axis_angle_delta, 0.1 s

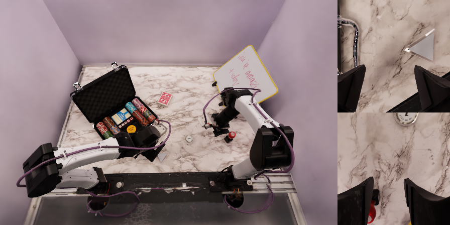R 230 -237 96, -18 45 -88, 93 37 0, 48. L 158 81 64, 43 -32 -85, -66 -75 -5, 77. Camera -135 12 889, 51 -3 -86, -2 -100 2

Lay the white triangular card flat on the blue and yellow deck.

right position: 0.0 0.0 0.0; rotation: -0.05 -0.56 0.82 0.1; gripper: 4.7
left position: -0.6 -4.2 1.8; rotation: -0.76 -0.43 0.49 9.1; gripper: 7.8
